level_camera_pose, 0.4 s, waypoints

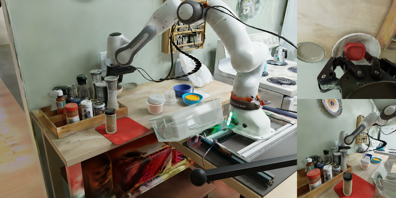R -228 530 1400, -15 98 15, -76 -1 -65, 68. Camera 572, 0 39 92, 100 0 0
R443633600485598515424499435068

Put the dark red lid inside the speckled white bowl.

R442636601484597518425500434028
